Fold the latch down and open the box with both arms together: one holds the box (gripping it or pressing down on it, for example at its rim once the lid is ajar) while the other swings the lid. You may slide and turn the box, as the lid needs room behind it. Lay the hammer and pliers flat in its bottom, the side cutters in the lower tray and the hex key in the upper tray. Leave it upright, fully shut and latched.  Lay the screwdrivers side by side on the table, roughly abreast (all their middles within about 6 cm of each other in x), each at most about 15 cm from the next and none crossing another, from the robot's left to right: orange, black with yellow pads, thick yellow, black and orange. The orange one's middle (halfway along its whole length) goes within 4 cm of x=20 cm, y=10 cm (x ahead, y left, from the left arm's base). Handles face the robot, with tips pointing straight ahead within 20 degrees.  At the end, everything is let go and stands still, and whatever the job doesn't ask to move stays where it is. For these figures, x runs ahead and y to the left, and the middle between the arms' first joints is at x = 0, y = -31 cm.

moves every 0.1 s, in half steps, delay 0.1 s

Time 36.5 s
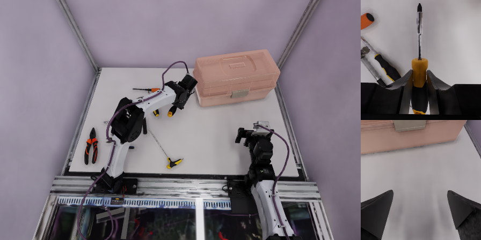C559 R578708364506518598600500493092 L494714406500583556584530455024

L497510501
hold
hold
hold
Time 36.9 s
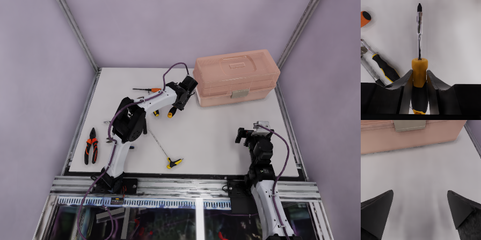C559 R578708364506518598600500493092 L494716406499583555584531455024

L476500479500494500490
L457502458498488499490
L453502452498486499490
L445482446502482496490
L449462450508480491490
L440464442508478491490
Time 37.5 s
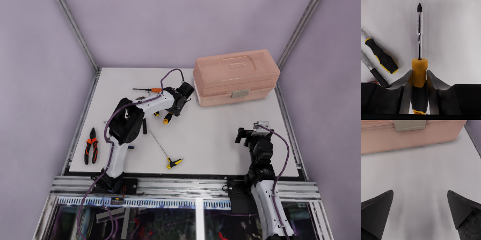C559 R578708364506518598600500493092 L486721399493586551585531459024

L435470438508476492490
L437478439508476492490
L438486437507476494490
L434490435507476494490
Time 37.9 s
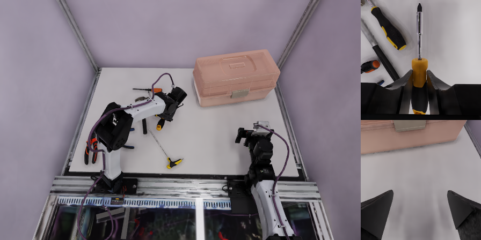C559 R578708364506518598600500493092 L476719389489586550590531468024

L434488435507476494490
L433488437509476495490
L433490437508474497490
L430494434507474499490
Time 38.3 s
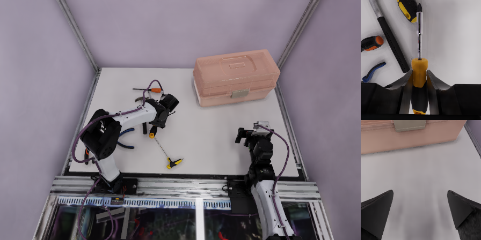C559 R578708364506518598600500493092 L466718379484585550593530478024

L429496431505476498490
L425500425504476502490
L422500423504476502490
L422502423503476503490
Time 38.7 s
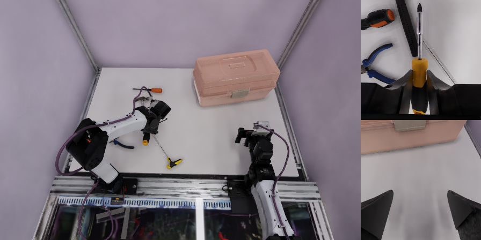C559 R578708364506518598600500493092 L456718369479584550595529492024

L422516422500476504490
L424528422500478504490
L433534432499482506490
L453550452499488506490
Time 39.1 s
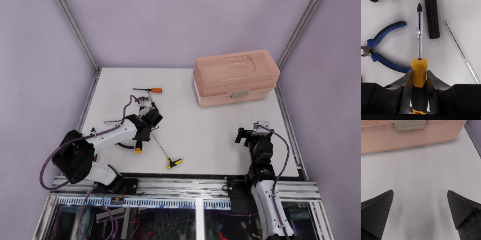C559 R578708364506518598600500493092 L447720360475583549596529501024

L474560474500492504490
L488564488
L495564496
L500542500
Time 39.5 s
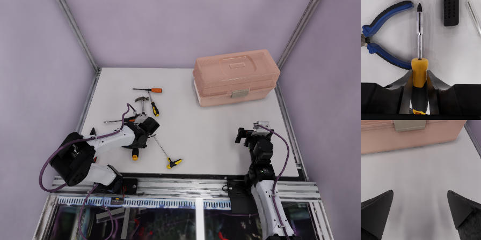C559 R578708364506518598600500493092 L443728355471584546595531505024

L502524501
L500512500
L495512496
L491512490498502504515
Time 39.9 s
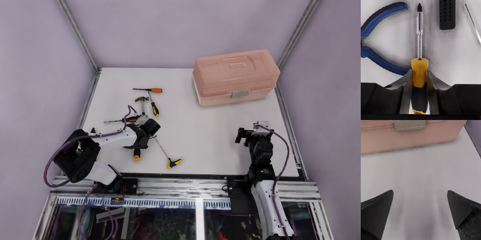C559 R578708364506518598600500493092 L444730357472583548595529506024

L488512488498502506515
L489510489498502506514
L491506492
L491504492
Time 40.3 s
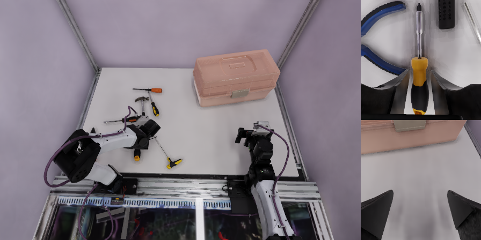C559 R578708364506518598600500493092 L444731356472583549596529505037

L491504492
L491504492
L491480492
L491456492
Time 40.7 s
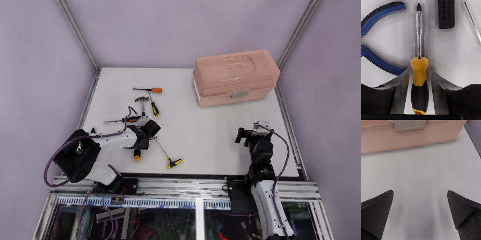C559 R578708364506518598600500493092 L444731356472582549595530505037

L492428492497500503520
L499400502500500500520
L507414509502500496515
L505442509
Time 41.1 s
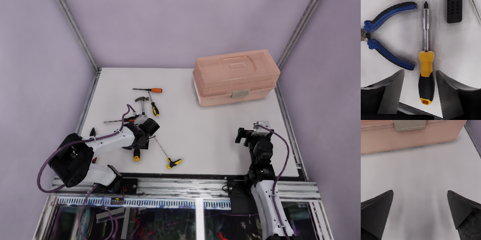C559 R578708364506518598600500493092 L442724355470583548595532505056

L500472500
L502482501
L508480508
L511480509
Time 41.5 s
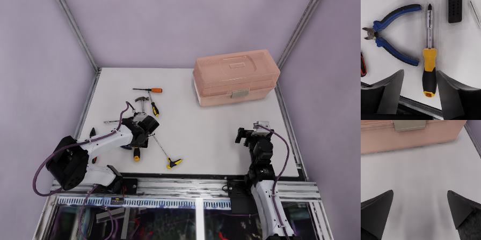C559 R578708364506518598600500493092 L442721354469583547594533504057

L512482512504500495500
L511486509502500494500
L507494505
L504498502
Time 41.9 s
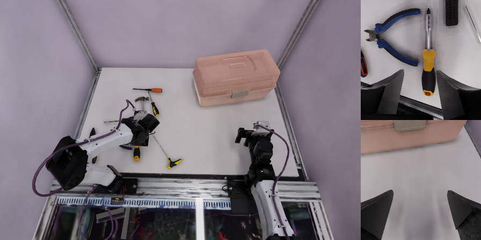C559 R578708364506518598600500493092 L443719355470582548595532505057

hold
L504500500
L504500500
L503500497
hold
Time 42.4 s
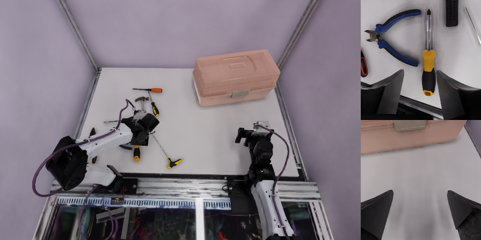C559 R578708364506518598600500493092 L443718355470583548595532505057

hold
hold
hold
hold
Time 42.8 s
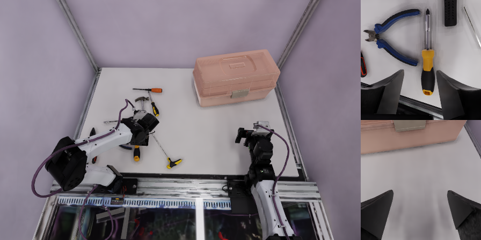C559 R578708364506518598600500493092 L443718355471583548595531505057

R501496513493502510485
R502492527488504523485
R501484544483508536469
R497456559488510545479
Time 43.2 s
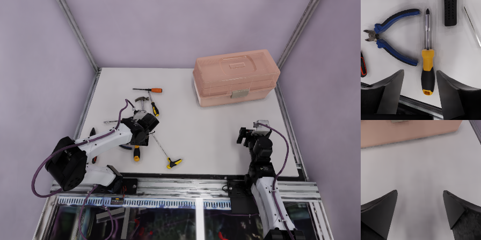C559 R579712365508528596600503491075 L443718355471583548595531505057

R491434572496510550471
R490430574497512553484
R492440570494514554480
R490450565492516555489
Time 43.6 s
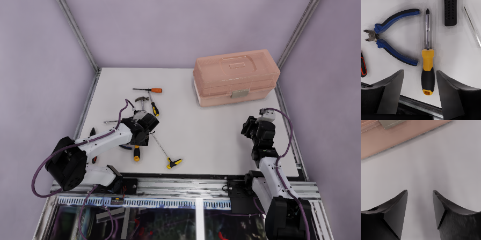C559 R580708373508540591596522482042 L443718355471583548595531505057

R489462561486516555488
R490470554481518555494
R491470553479520554494
R491472553477522553500
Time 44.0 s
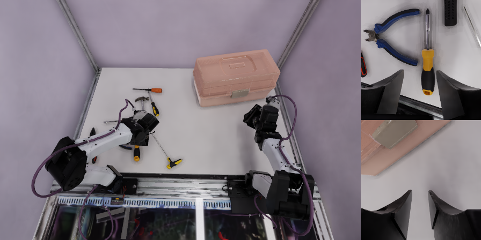C559 R580704383505549587586542471028 L443718355471583548595531505057

R490476548476524553500
R491480546474524552500
R491480542474526552500
R493480543474528552500
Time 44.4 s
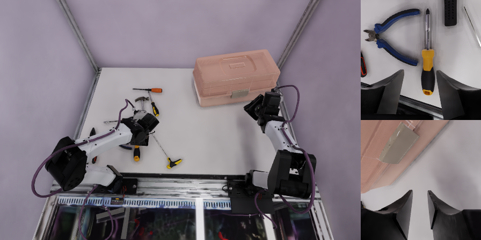C559 R580700392502560580571555457026 L443718355471583548595531505057

R491482542472530551500
R491482542470532550500
R492482540470532550500
R493482536472532547500
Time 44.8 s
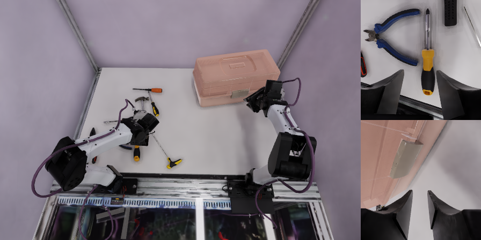C559 R580697401499569572552562441026 L443718355471583548595531505057

R494488519476526536500
R492490514478524532500
R491490511479522530500
R493486517482520527500
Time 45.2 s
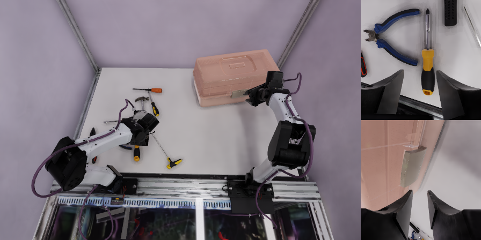C559 R580696406496576565534562430026 L443718355471583548595531505057

R494486515485518524500
R493490510484516522500
R496488509486516522500
R496488514487514521500
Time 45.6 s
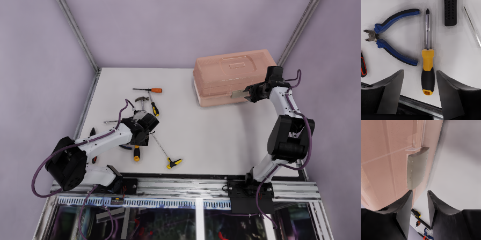C559 R579695410494579561522560423026 L443718355471583548595531505057

R497488512487514521500
R496490505489510515500
R496492500493508512500
R495492496494504508500
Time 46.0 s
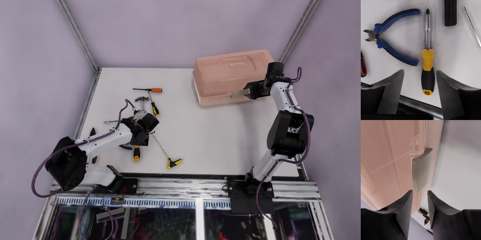C559 R579694412492581558514558420026 L443718355471583548595531505057

R497492497495504507500
R497492497498502506500
R498490499
R498492499
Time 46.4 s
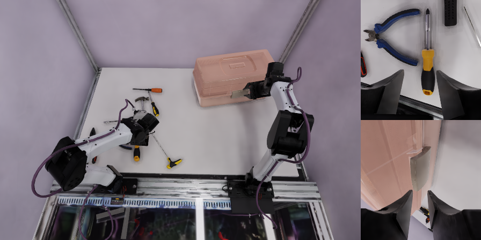C559 R579694412491582556512557419026 L443718355471583548595531505057

R498494499
hold
hold
hold
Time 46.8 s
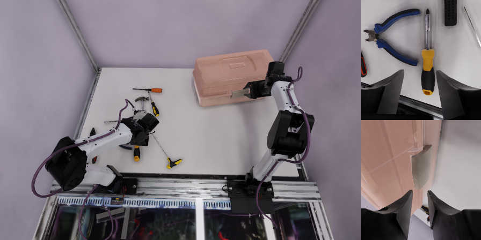C559 R579693412490582556511557418026 L443718355471583548595531505057

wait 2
R496506516
R492512529
R488516543
R486518548
R484508537
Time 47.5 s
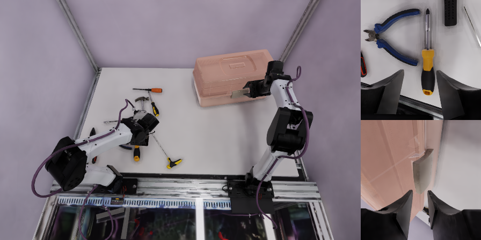C559 R579696416489583554510555417026 L443718355471583548595531505057

R487498525
R493504517506500496500
R498514514506500496500
R499524513506500496500
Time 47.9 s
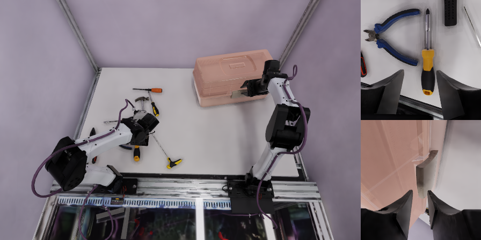C559 R577697418489583555510556417026 L443718355471583548595531505057

R499536508
R497548501
R497552497
R497542497
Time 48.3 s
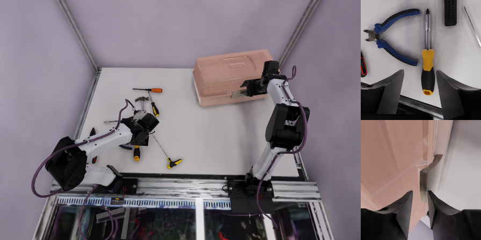C559 R578699419489581557510558419026 L443718355471583548595531505057

R497532497
R497524497
R497522497
R498524490
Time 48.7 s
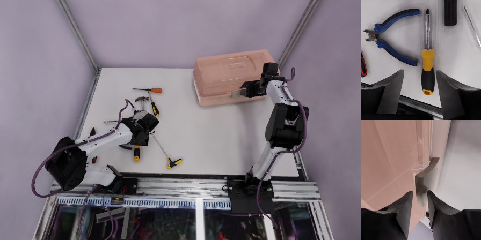C559 R578700419489582557510558419026 L443718355471583548595531505057

R499524482
R501522477
R503510473
R505514463
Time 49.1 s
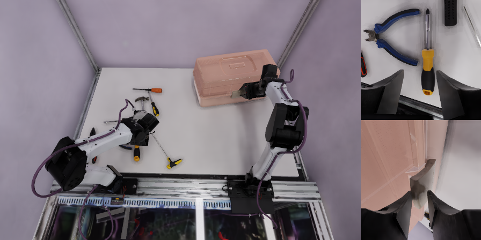C559 R577702419489581558510558419026 L443718355471583548595531505057

R505516452
R505522441
R507530433494498499500
R506544429496498500500
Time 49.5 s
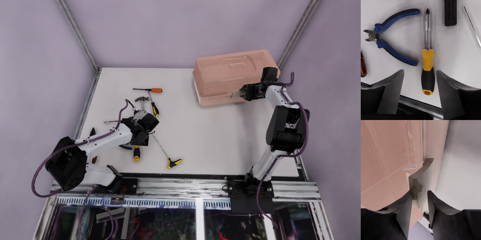C559 R577702417490579561510562422026 L443718355471583548595531505057

R508556430497498501500
R507566438500496500500
R505560457507496499500
R504526480512494497500
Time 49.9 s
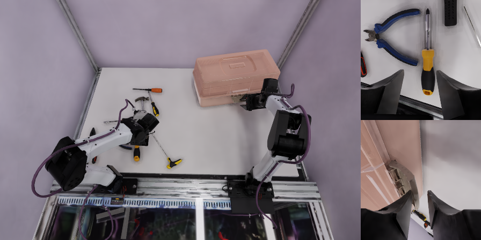C559 R578714406489581558507558419026 L443718355471583548595531505057

R503494497515494495500
R506470485519496497500
R508448475527496498500
R508434477539496501500
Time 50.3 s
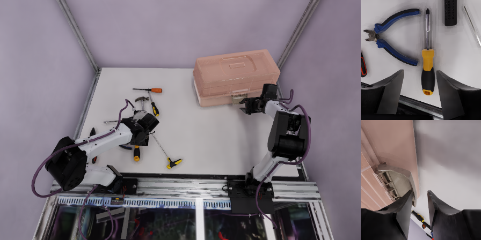C559 R579714405489576564507565424026 L443718355471583547595531505057

R505428487547496502500
R496440514552494505500
R491454531554494506500
R490456544556496506500
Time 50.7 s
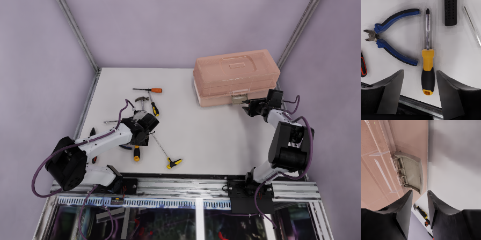C559 R579708403488565575506576435026 L443718355471583547595531505057

R492454549560498508500
R493458551556498506500
R492464549550496506500
R494462541543496505500
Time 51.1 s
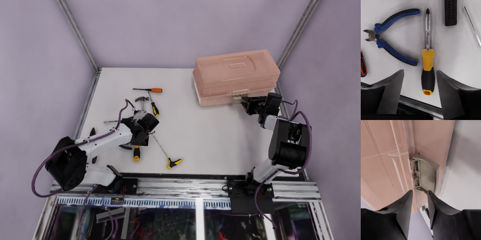C559 R579706409486547587503588453026 L443718355471583547595531505057

R492462534534496501500
R490468524526496500500
R489476521520496500500
R487484521515496500500
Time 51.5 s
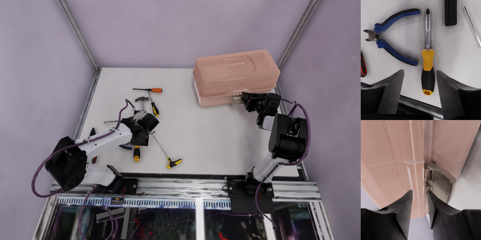C559 R579703414486534593501594465026 L443718355471583547595531505057

R489486521513498501500
R491482520511498500500
R495478517512498498500
R498474514512498498500
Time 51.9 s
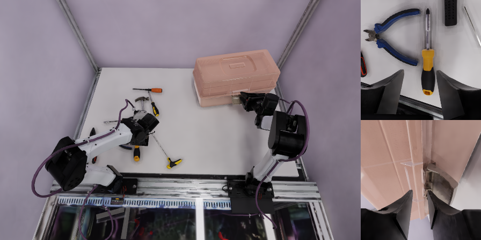C559 R578704415485533593500594467026 L443718355471583547595531505057

R499474513512498497500
R499476513510498498500
R498478510510498498500
R498480510508498497500
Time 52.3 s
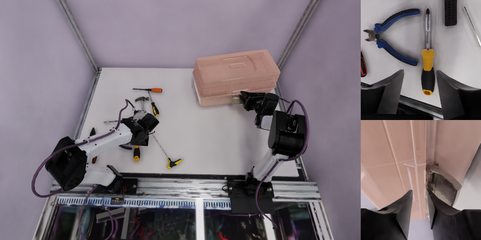C559 R578703416485531594500595469026 L443718355471583547595531505057

R498486506505498498500
R497494503
hold
hold
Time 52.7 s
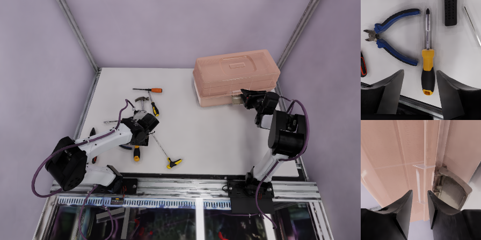C559 R578701417485528595501596472026 L443718355471583547595531505057

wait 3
R500500504
R500500511
R500500511
R502502512
R502504512
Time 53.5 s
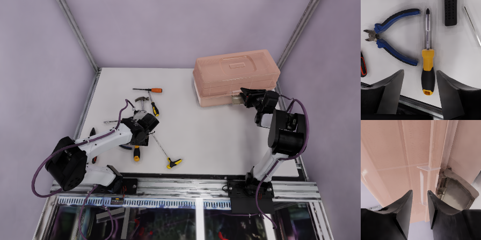C559 R578700419484527595501596473026 L443718355471583547595531505057

R502506510
R502508505
R502508501
R501508498
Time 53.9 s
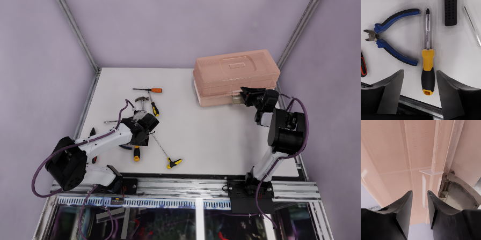C559 R578700420484527595502596473026 L443718355471583547595531505057

R501508498
R500508500496502500474
R502506501497502501474
R501502503500502500484
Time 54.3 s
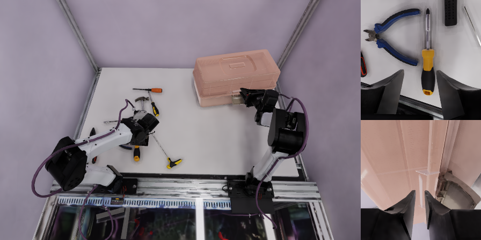C559 R578701420484529594501596471007 L443718355471583547595531505057

R501496503502502501494
R501496503502502501494
R501496503502502501494
R501496503
hold
hold
hold
R499496502
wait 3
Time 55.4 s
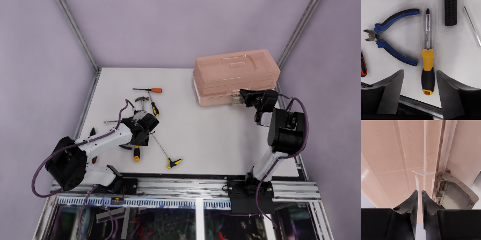C559 R578701420484529595501596471007 L443718355471583547595531505057

hold
R495498476498502499494 L515498500503512503500
R488498451 L529496499505524509500
R481498427496504500494 L546492498510536513500
R477500406492504499494 L556490500513546516500
R475502400491500501494 L561488504515548517500
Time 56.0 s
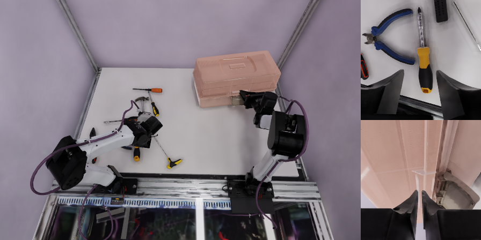C559 R577700416488528595501596472007 L447718354473581551594535494057

R471508399489500500494 L562486507516548518500
R470516401487498499495 L563484509516548518500
R468520397485498500495 L568482509519548517500
R468526397483496499495 L571478511522548516500
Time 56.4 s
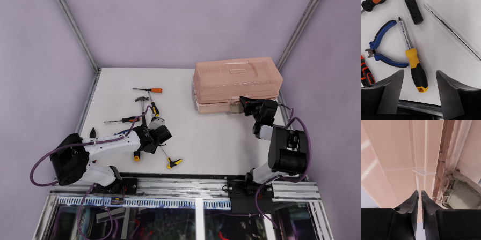C559 R574697404491528596500596472006 L455718352480577560585544473057

R466530396481496498495 L575474512522548516500
R467536395481496498495 L578472511524548515500
R465540394479496498495 L581470513524548515500
R465546394477496499495 L588468513525548513500
